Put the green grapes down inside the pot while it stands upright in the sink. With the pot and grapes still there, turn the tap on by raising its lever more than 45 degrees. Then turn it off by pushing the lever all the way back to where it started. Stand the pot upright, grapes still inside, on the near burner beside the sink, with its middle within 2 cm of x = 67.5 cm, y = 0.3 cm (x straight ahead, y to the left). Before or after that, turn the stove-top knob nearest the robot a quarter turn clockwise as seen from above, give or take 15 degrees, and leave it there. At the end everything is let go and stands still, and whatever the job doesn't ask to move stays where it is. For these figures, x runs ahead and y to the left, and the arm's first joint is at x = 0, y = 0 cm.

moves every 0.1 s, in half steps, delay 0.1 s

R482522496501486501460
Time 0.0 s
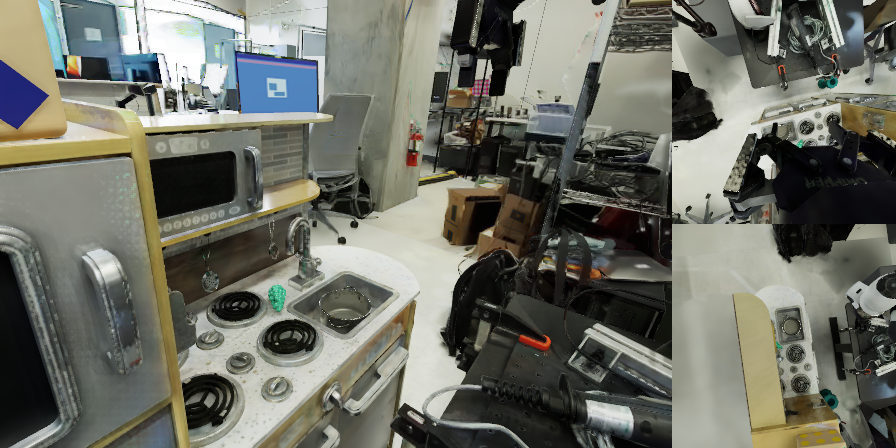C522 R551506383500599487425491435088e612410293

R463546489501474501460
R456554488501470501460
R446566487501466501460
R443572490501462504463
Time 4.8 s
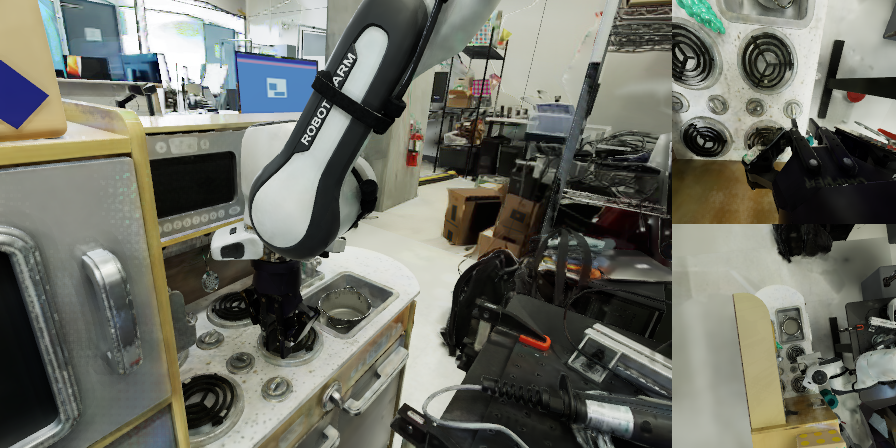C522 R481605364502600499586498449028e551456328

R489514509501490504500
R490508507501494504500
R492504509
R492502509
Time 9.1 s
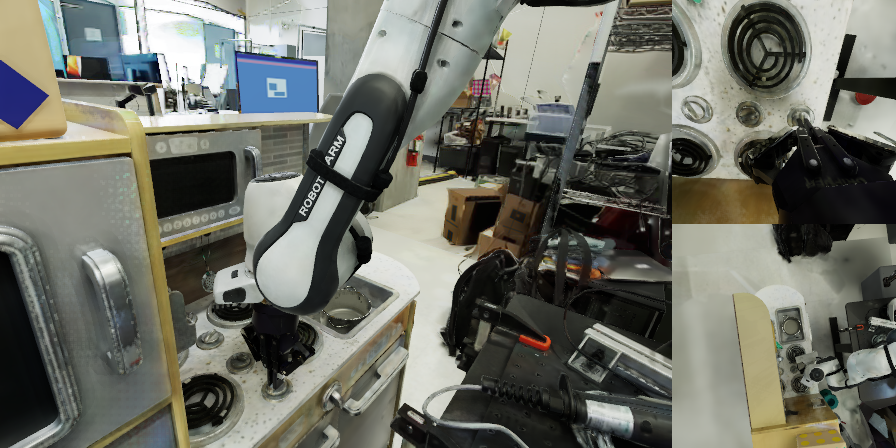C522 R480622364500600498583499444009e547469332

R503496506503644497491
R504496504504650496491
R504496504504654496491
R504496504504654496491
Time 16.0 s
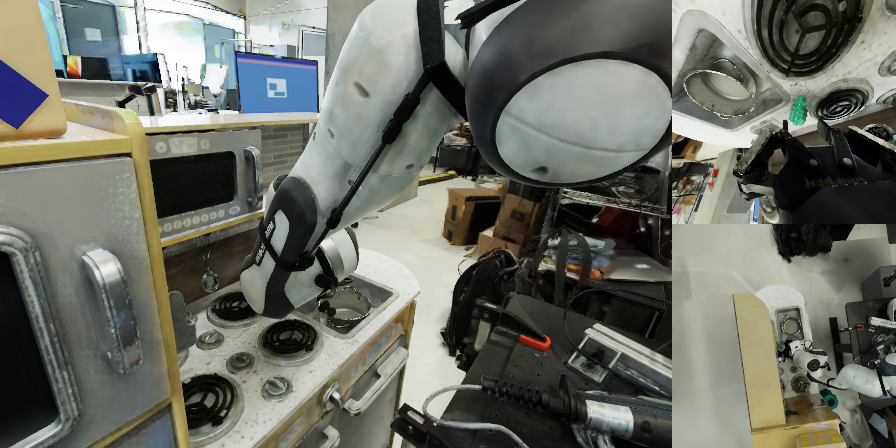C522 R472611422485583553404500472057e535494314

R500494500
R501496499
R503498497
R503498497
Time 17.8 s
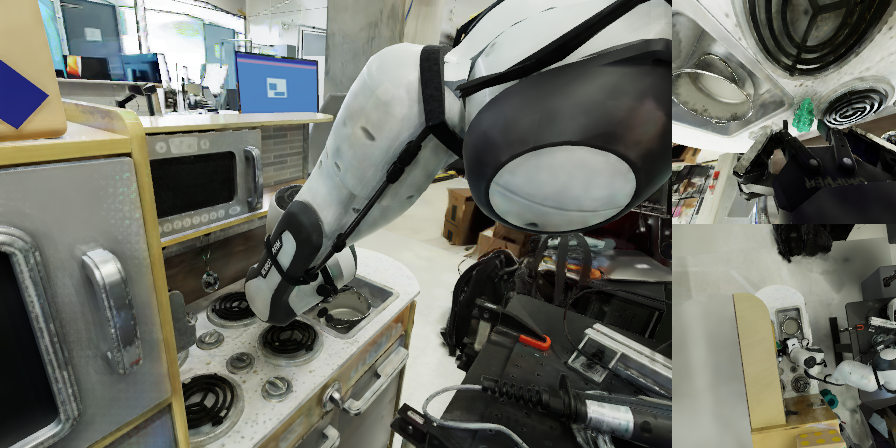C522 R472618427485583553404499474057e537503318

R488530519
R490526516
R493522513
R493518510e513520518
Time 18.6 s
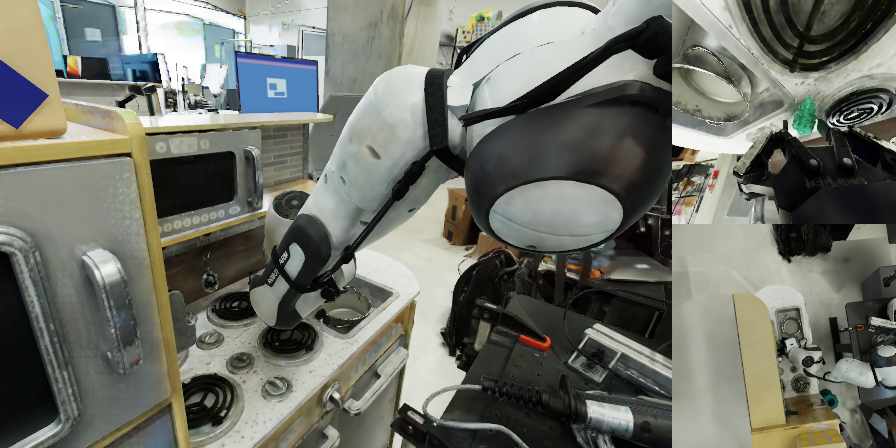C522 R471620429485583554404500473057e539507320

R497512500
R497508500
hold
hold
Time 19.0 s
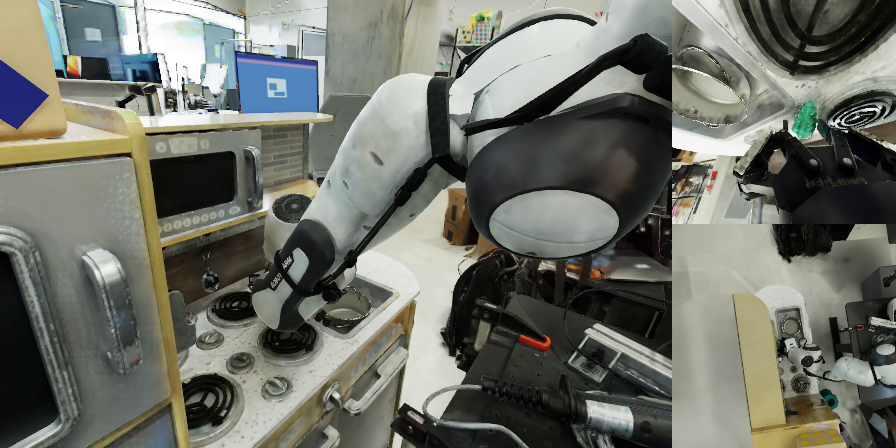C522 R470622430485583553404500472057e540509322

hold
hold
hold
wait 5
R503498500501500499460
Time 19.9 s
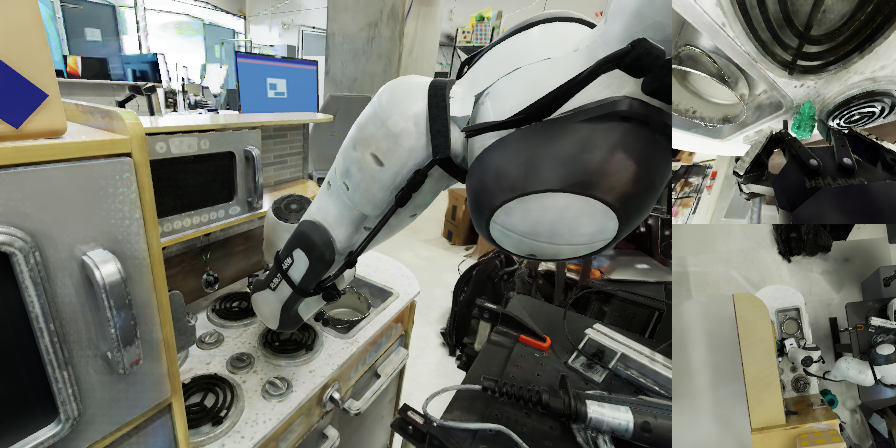C522 R470622430484583553404500472057e540509322

R503498500501500499460
R503498500501500499460
R503498500501500499460
R503498500501500499462
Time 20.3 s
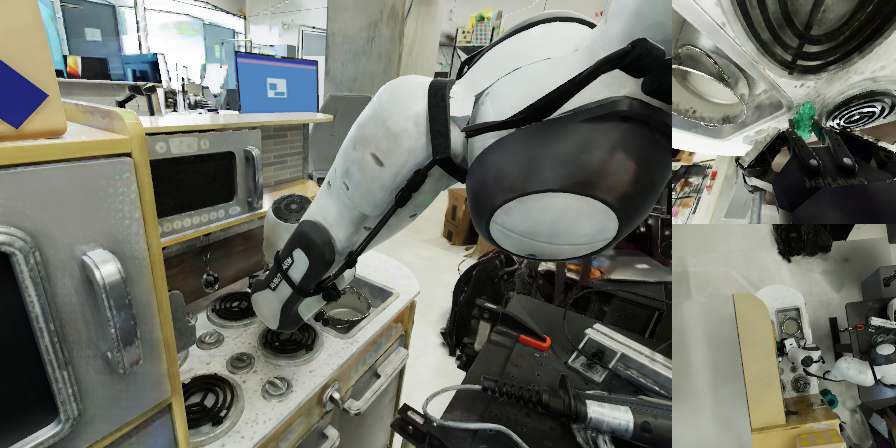C522 R470622430484583553404500472038e540509322

R503498500500500500462
R503498500500500500462
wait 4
R508462474
R515424450
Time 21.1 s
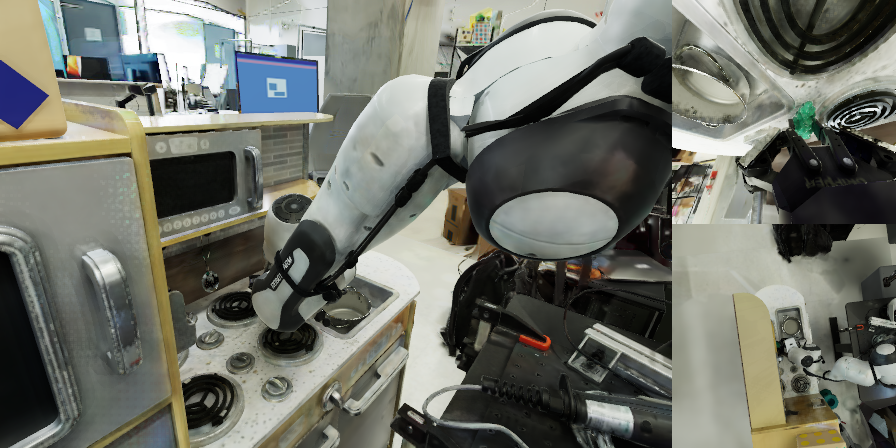C522 R471622430485583554404500473038e539506321

R531414436497492497490
R550416426491482494490
R551438435489482495490
R573458448486474492490
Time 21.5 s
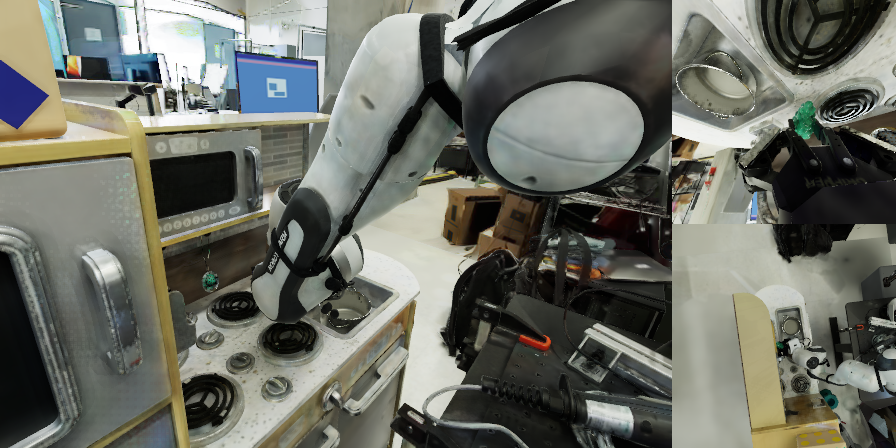C522 R475612423483584552405501468038e537493320

R584472462486468492490
R579478476487470493490
R583478494487464493490
R584476506486460492490
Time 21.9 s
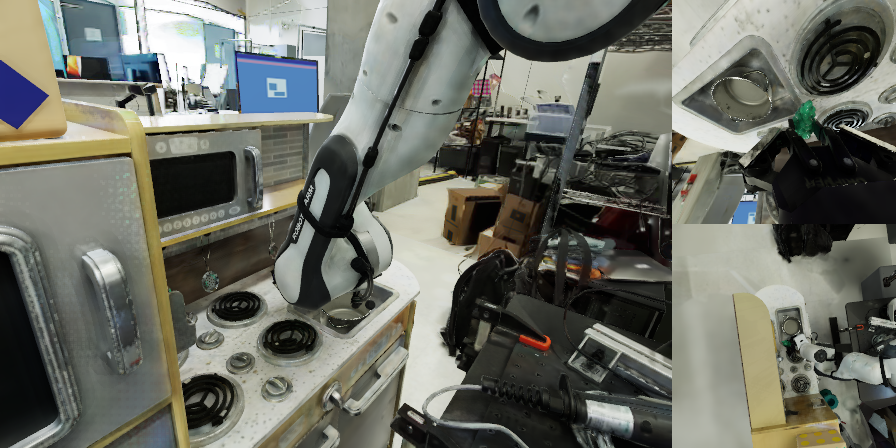C522 R487612417481588543411503455038e543479328

R578478525486454492490
R573478548486452492490
R565484568486456492490
R555490573486460492490
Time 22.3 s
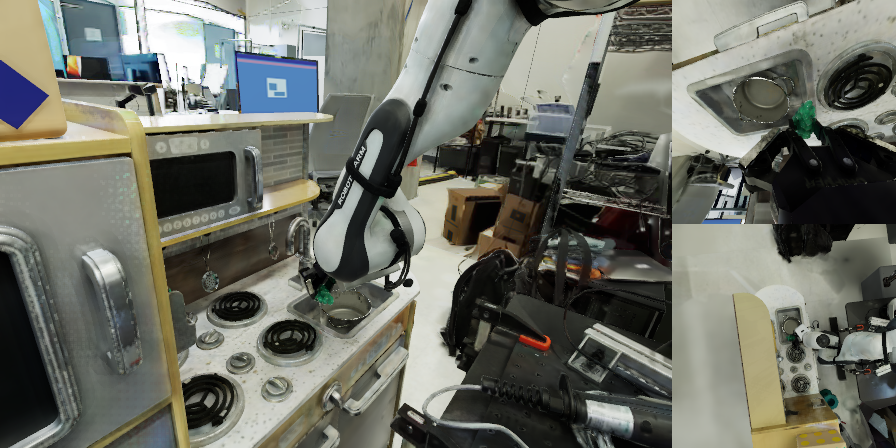C522 R497611419478592532422503437038e555472341

R539496571489466495490
R519496555494478497490
R515502548496482499490
R513510538496484499490
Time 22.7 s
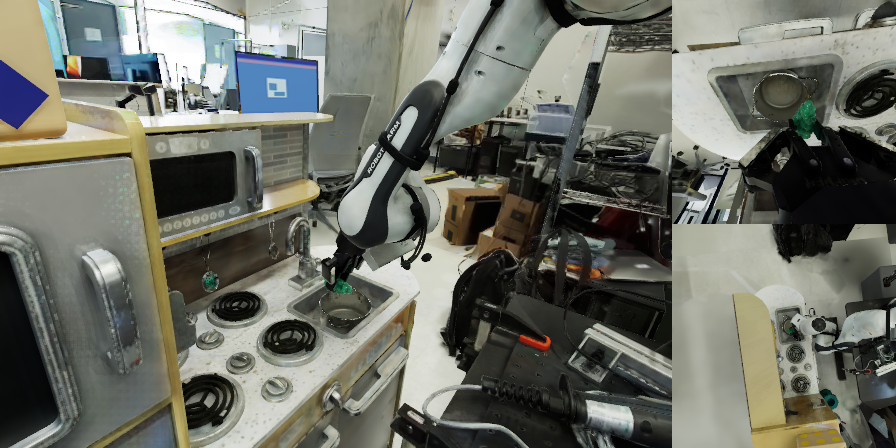C522 R504611426477595523433502425038e567470351

R516514538496486499490
R521514542496488499490
R522516543499490499490
R519514544500492500490
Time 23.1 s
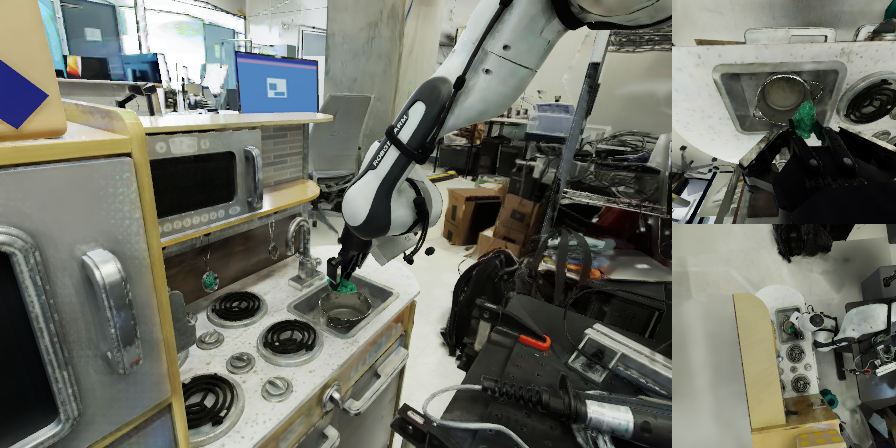C522 R506611427478596518439501420038e571470354

R518514542500492500490
R516516541499492501490
R513514541499494501490
R509512539
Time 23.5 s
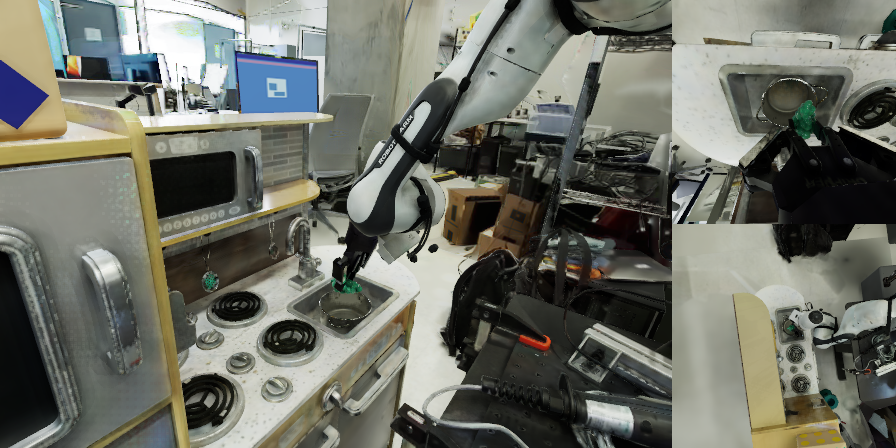C522 R509612428478596515443500418038e573471355

R506510537
R503508534
R502508532
R503506531
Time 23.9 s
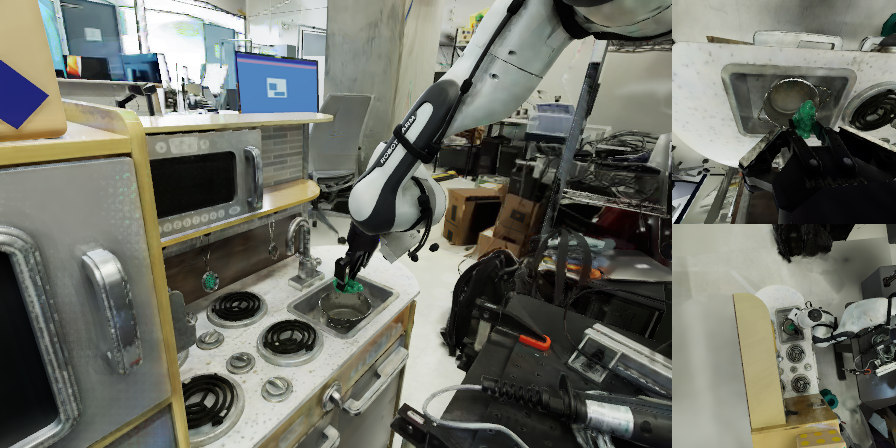C522 R510613430478596514444500417038e575473357

R502504524
R500502514
R497500506
R496498499
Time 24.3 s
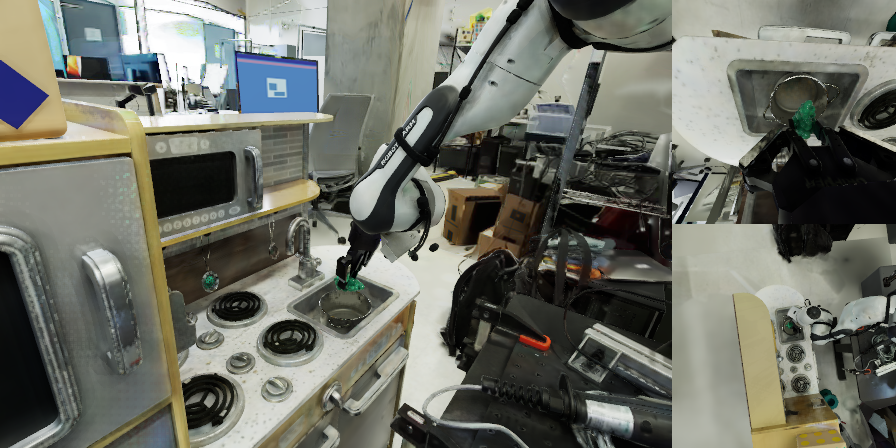C522 R510614434477596515444500417038e575475358

R499496496
R501496496
R503498497
R503498497
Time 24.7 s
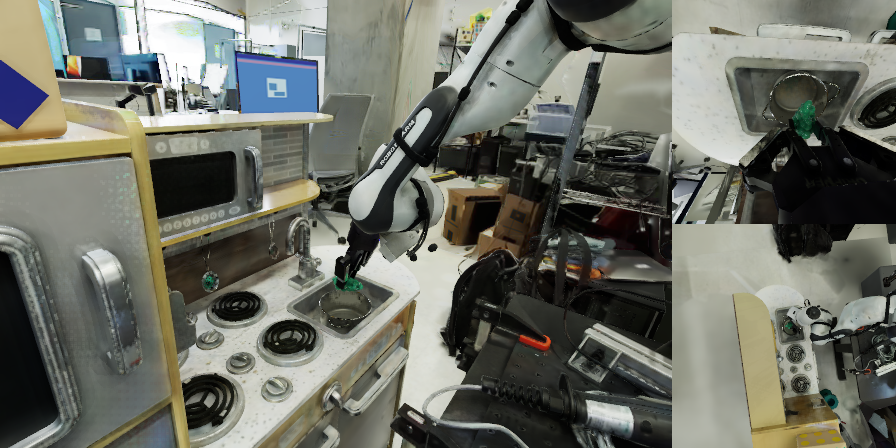C522 R510614433477596515444499417038e575476358

R503498497
R503498497
R503498497
R503498497
R503528497
R504554496
R504564499
R501574504
R496570513
R492564517
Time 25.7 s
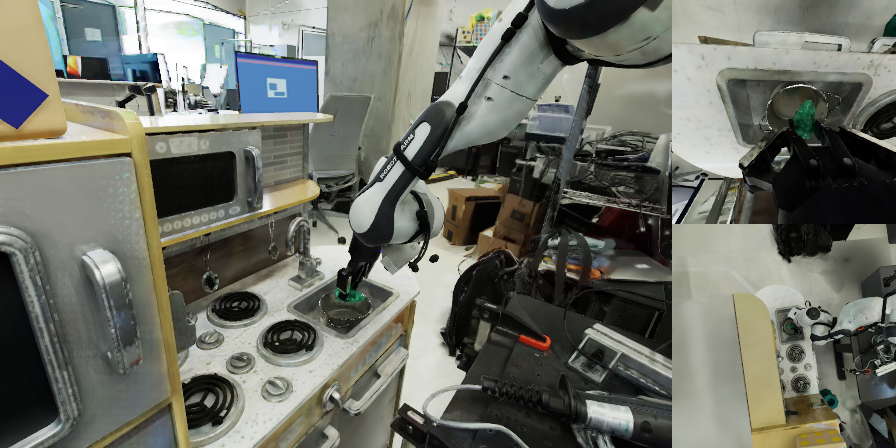C522 R511621431478597513444498417038e575480358

R489556520507500501490
R489544520507500501490
R489536520507500501490
R489530520507502501490
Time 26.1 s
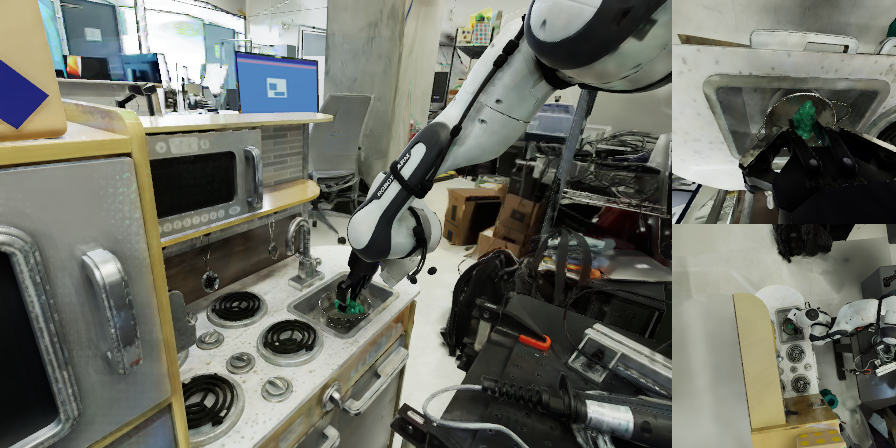C522 R511629431478597512444498417038e574487359

R492528520507502501490
R492528517506502503490
R493530516506502503490
R495528514506502503490
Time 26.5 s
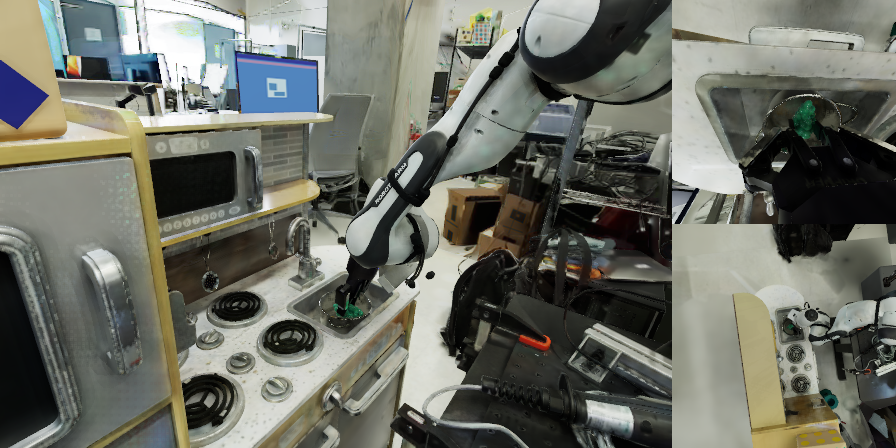C522 R511632431478597513444498417038e574490359

R495522514506502503490
R492516514506500503490
R492510514506500503490
R492508514506500503490
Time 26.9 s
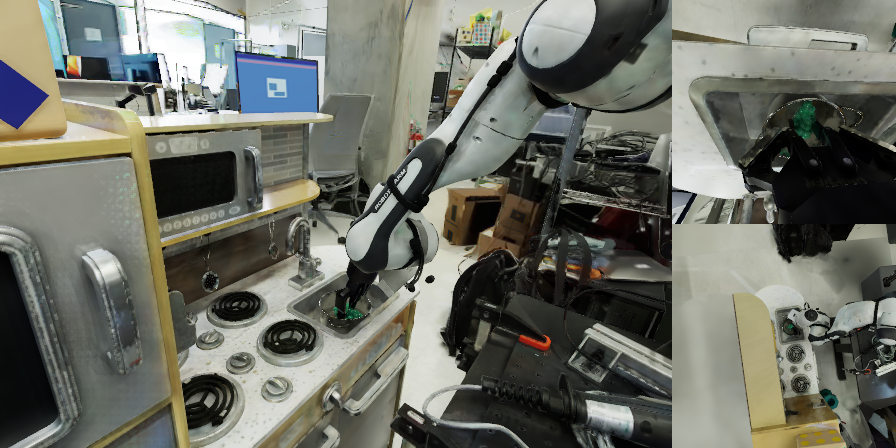C522 R511634431478597513444498417038e574492359

R493508513506500503490
R495508511506502503490
R494508509
R496506507
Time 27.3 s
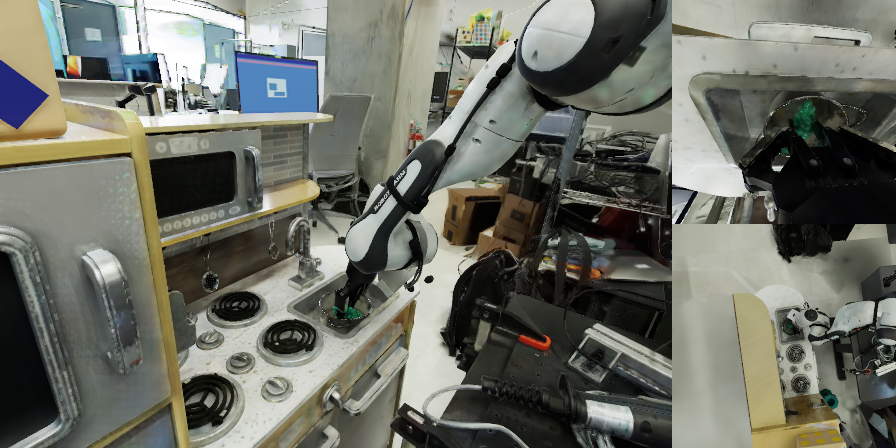C522 R511634432478596514444499417038e574493359

R499504504
hold
hold
hold
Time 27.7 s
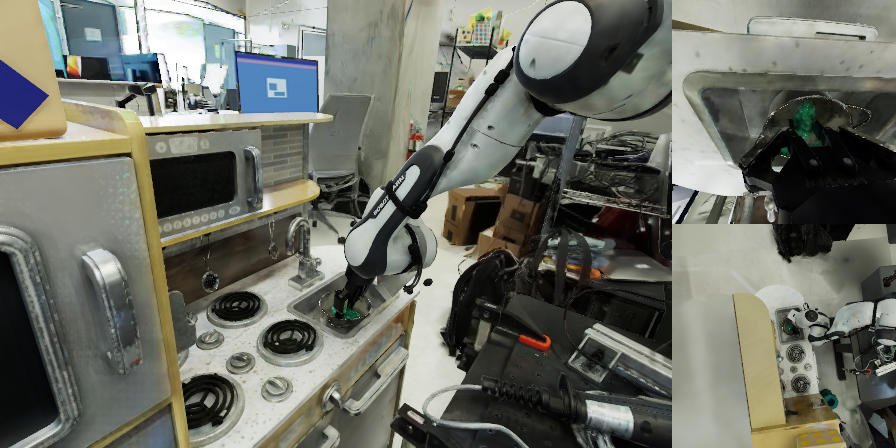C522 R510635433477596516444500417038e573494358

hold
R500498497499500499515
R500498497499500499515
R500498497499500499515
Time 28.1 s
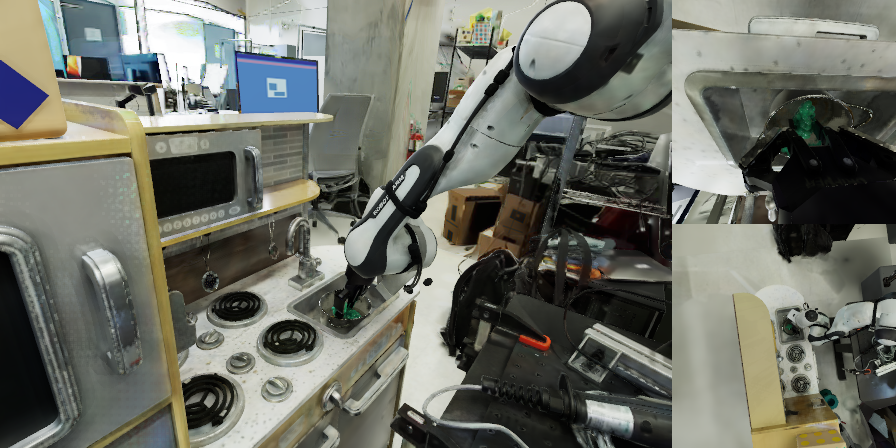C522 R510635433477596516444500417040e573494358

R501498499499500499509
hold
hold
hold
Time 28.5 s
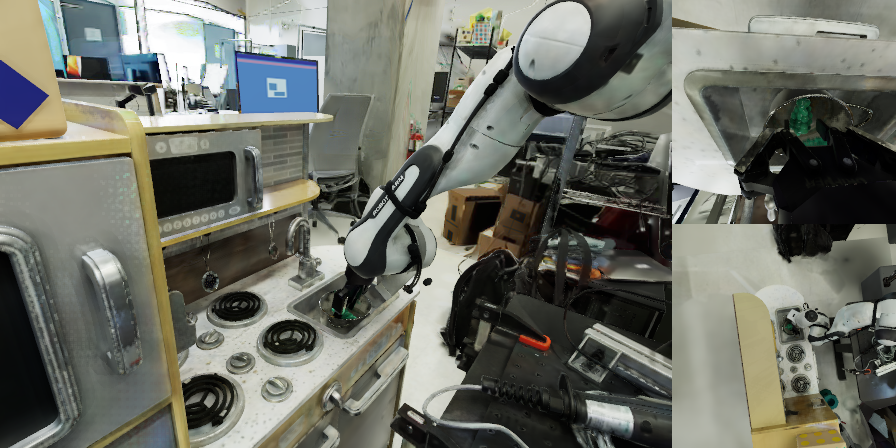C522 R510635433477596516444500417053e573494358

hold
hold
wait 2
R500464497
R500428497
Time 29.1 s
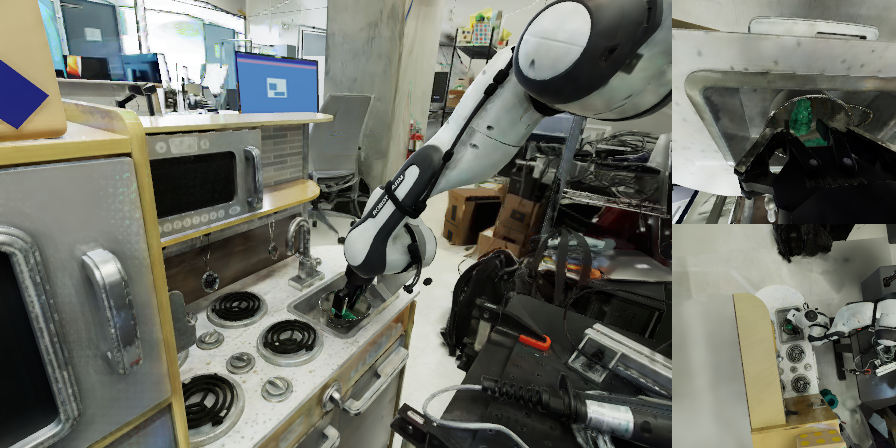C522 R510635433477596516444500417053e573493358

R501396496500500500536
R504378490499500499536
R505370486496500499533
R508372483496500499523
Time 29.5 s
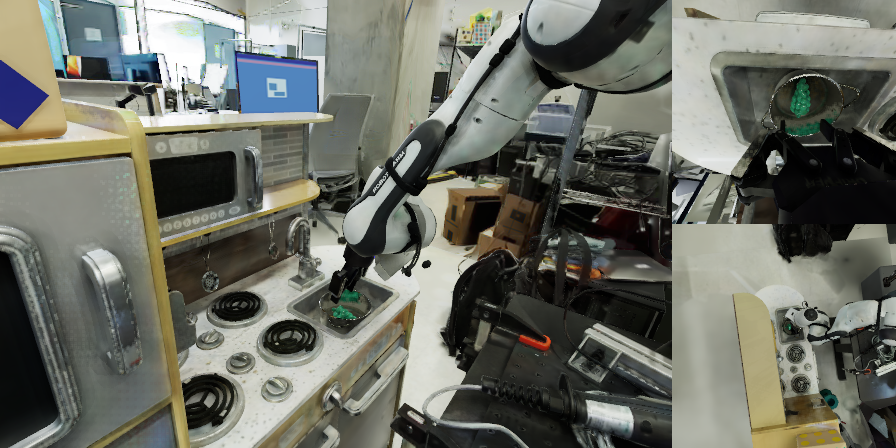C522 R508620436477596517444501417074e573483358

R511410480496500499514
R514448477
R515482476
R514500477
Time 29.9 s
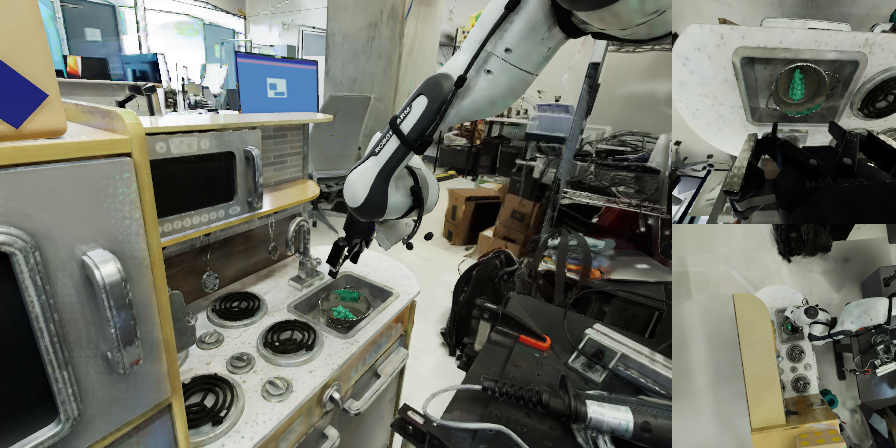C522 R508608436477596516444501417088e574473356

R511506483
R506500491
R500494500
R496490504
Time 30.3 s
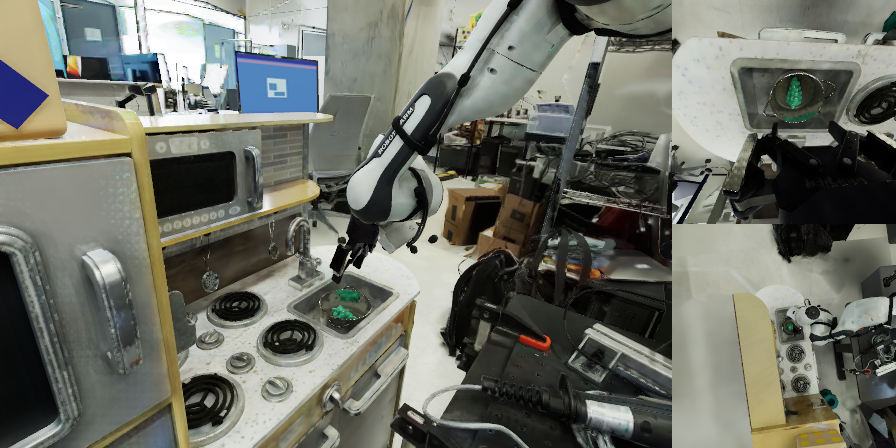C522 R510610433479597514443500418088e574471356

R494492503
R494496500
R497500500
hold
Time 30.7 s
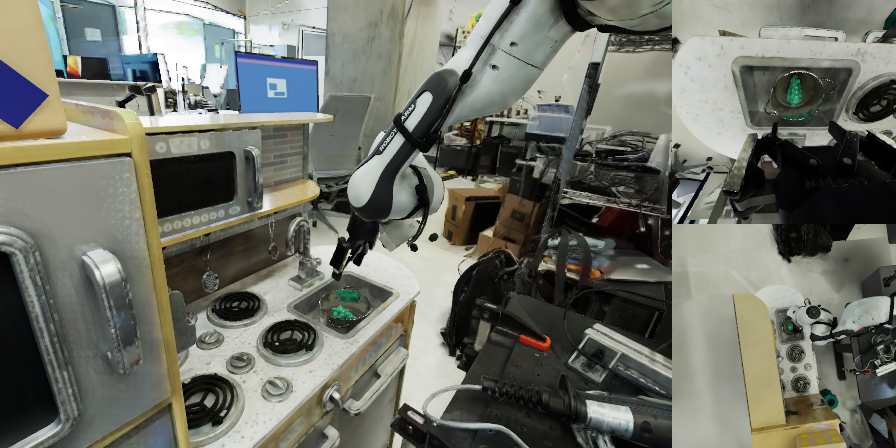C522 R509608434477596515443500418088e575471356

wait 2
Re500504500
R500504506e499506501
R502506510499498501500e499510501
R503510514497500503500e497514503
R505512518496500504500e496520504
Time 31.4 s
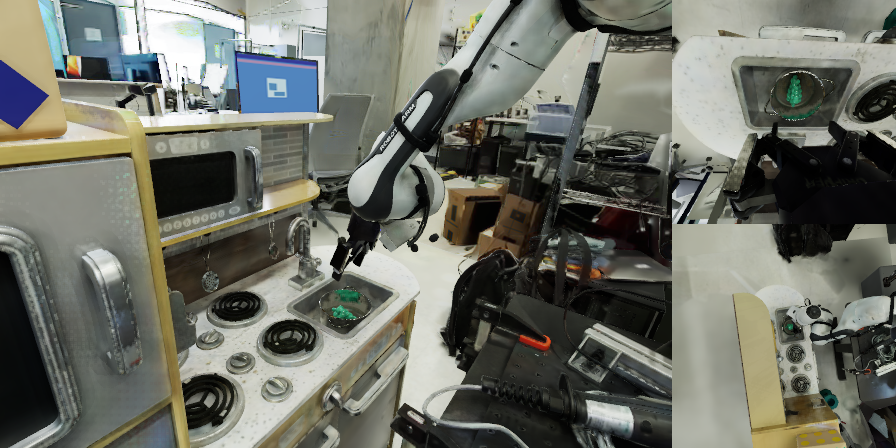C522 R510608434477596515443499418088e575471356

R505516524494500506500e493526504
R502522530493500507500e492534506
R498526531490500510500e489542506
R494530533490500513500e487548504
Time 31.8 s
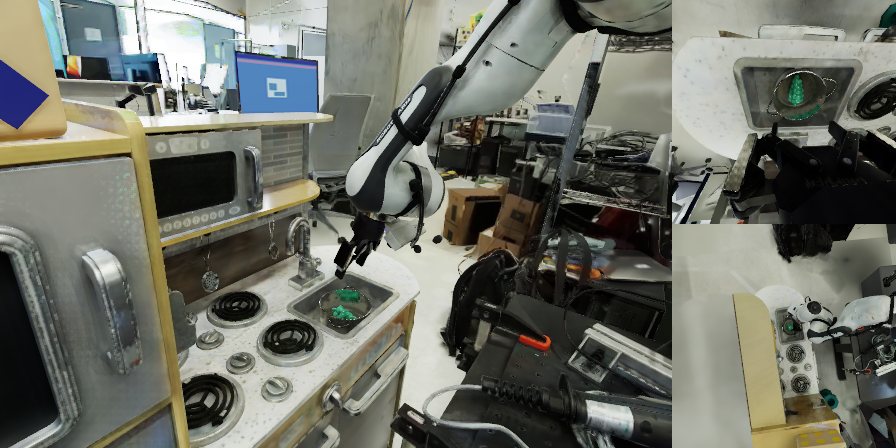C522 R511609436473595513442495418088e575471357

R488530533493498516500e486552506
R479530533495498520500e485554505
R472528532496496521500e483558503
R464524532498496526500e482560502
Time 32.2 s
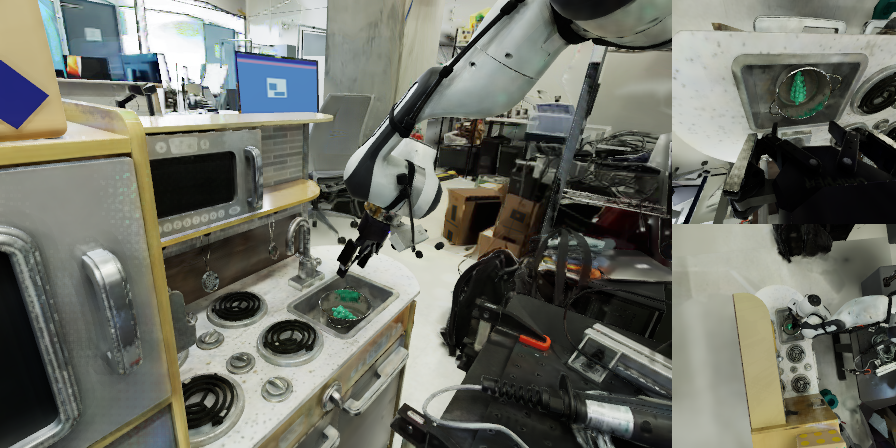C522 R512611439464593509442485420088e575476357

R455520535501496528500e480560500
R447514535503494531500e482562499
R441510538508494532500e482562499
R437506539512494534500e482562499
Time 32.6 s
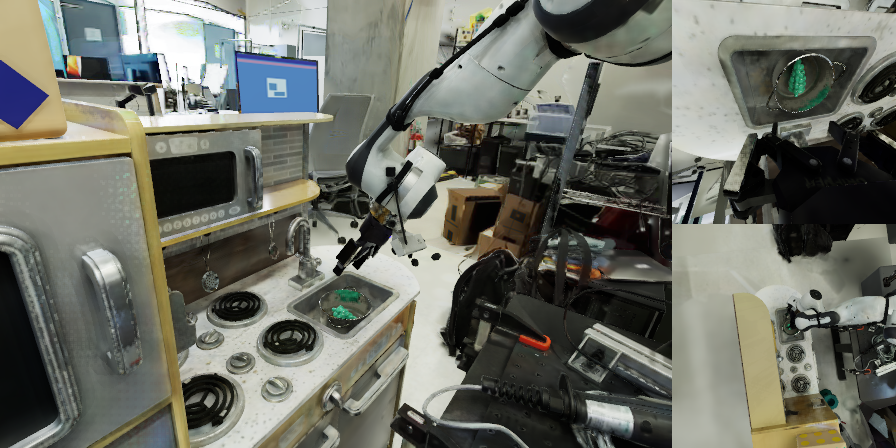C522 R508612442452587509444478420088e574480358

R436500541515496534500e483562497
R434496542518496534500e483562497
R436492544519496532500e484560496
R437488545520498531500e484558496
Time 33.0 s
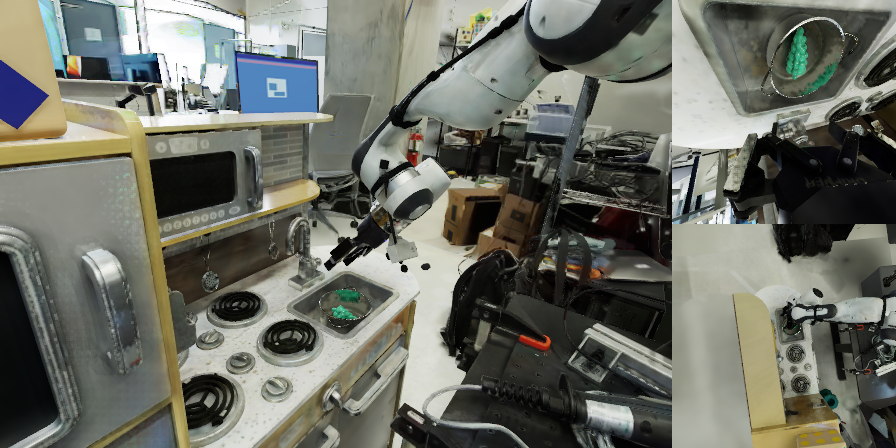C522 R500610447436575515449473418088e573485358

R440486545520498528500e486556495
R444486541520498525500e486554495
R450486538520498522500e487550493
R455490532517498519500e487546493
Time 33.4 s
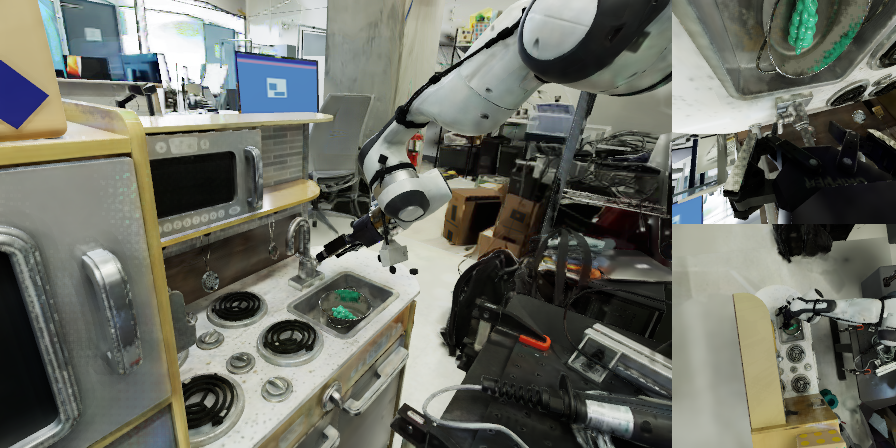C522 R495606452427565523451474417088e573489358

R461492526516498515500e489542495
R466498520512498511500e490538493
R473502513510496507500e491532494
R478504509507496504500
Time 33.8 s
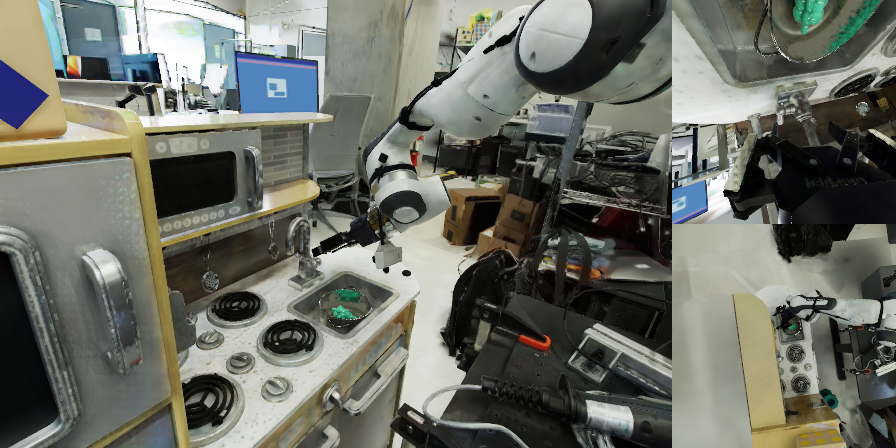C522 R492605455424560527451475416088e572491358

R479504507504496504500
R480504506504496504500
R480504506504496504500
R485506505
